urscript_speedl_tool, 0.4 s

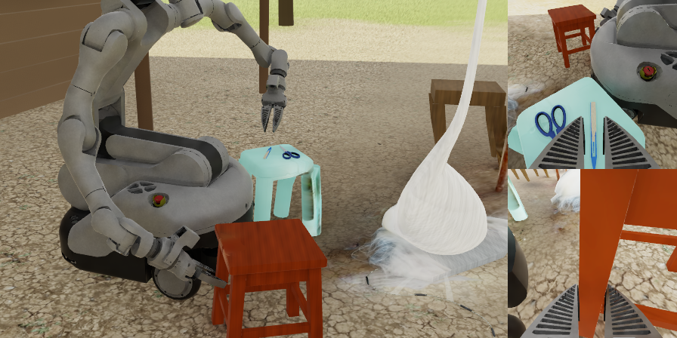R -104 899 1497, 71 61 34, 42 1 -91, 38. L 62 636 2219, -15 69 -70, -98 0 21, 28. Camera 1060, 0 34 94, 100 0 0

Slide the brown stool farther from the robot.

speedl(in_tool([0.018, 0.033, 0.027, 0.00, 0.00, 0.00]), a=5) # right
rq_move(255) # right
speedl(in_tool([0.000, -0.001, -0.001, 0.00, 0.00, 0.00]), a=5) # left
rq_move(195) # left
